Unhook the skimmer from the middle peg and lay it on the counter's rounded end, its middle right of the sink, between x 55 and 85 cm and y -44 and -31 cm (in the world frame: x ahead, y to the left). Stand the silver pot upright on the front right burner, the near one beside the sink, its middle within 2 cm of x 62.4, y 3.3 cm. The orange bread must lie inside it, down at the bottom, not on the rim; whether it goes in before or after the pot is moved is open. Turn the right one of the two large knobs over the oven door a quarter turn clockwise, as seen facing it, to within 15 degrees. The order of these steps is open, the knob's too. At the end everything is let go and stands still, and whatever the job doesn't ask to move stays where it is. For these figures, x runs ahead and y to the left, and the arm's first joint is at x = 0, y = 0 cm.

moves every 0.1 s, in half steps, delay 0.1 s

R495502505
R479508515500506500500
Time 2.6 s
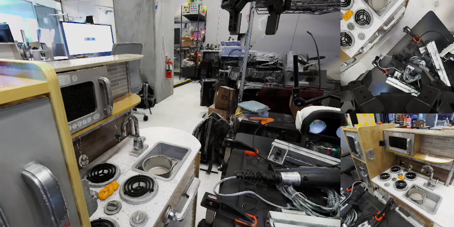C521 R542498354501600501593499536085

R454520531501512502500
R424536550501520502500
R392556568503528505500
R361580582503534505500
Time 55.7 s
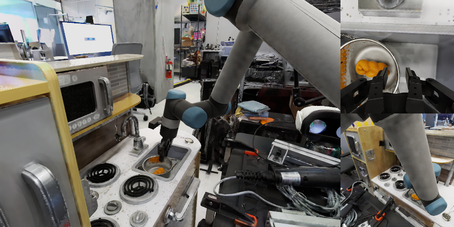C521 R491623427481598498535508593032

R502508501
R502508501
R502508501502502501500
R502508501
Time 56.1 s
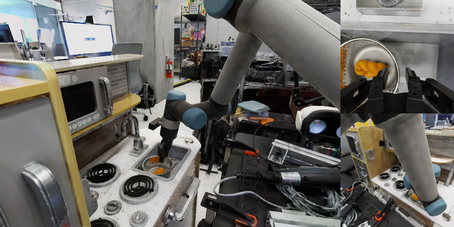C521 R491624427481598499535508593032

R502508501
R502508501500504500500
R502508499
R502506499
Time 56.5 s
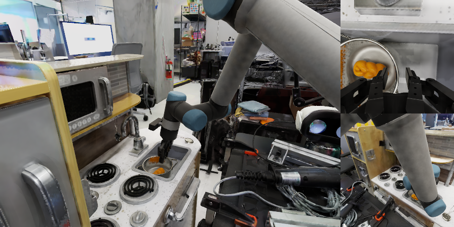C521 R491625427480598499536508593032

R502504501
hold
hold
hold
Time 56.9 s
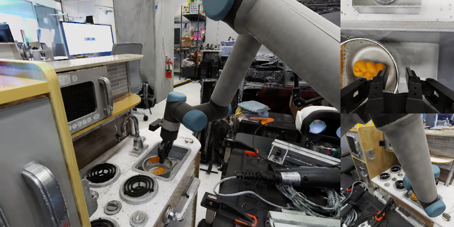C521 R491626427481598499537508593032

hold
R500500500500500500468
R500500500500498500468
R500500500500498500468
hold
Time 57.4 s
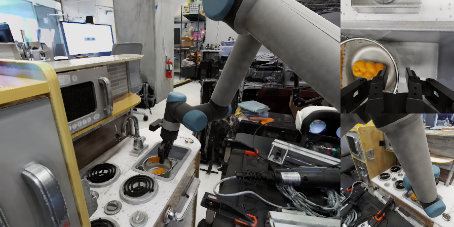C521 R491626427481598499537508592027

R500500500500500500479
R500500500500500500493
R501500498500500500493
R501500498500500500493
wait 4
R501478498
R501456498
R500410500
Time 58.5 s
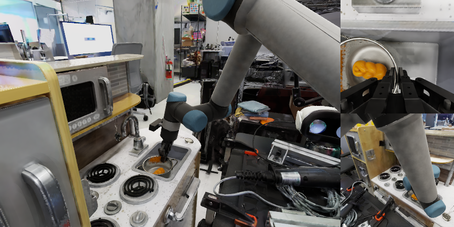C521 R491625427481598499537508593008

R499370502
R489348478
R479338455
R481372457
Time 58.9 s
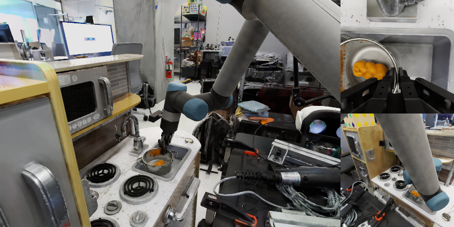C521 R491613426481598499537508593008

R483410464
R489446478
R492470490
R495482495
